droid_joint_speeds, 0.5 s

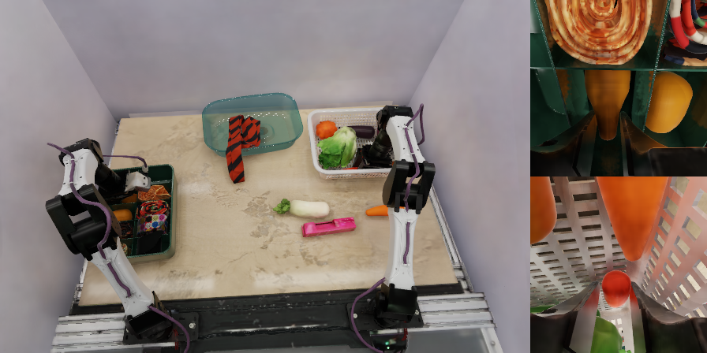R joints -9 153 143 -89 -7 82, 466 -327 21, -15 14 -98, -99 3 15, 33. L joints 23 125 104 -71 10 109, 386 474 52, 2 -19 -98, -100 -9 0, 25. Camera -97 18 961, 51 -2 -86, -5 -100 -1

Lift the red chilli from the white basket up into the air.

[0.00, -0.06, 0.01, -0.01, 0.08, 0.00, 0.86, 0.00, -0.02, 0.05, -0.06, 0.00, -0.01, 0.54]
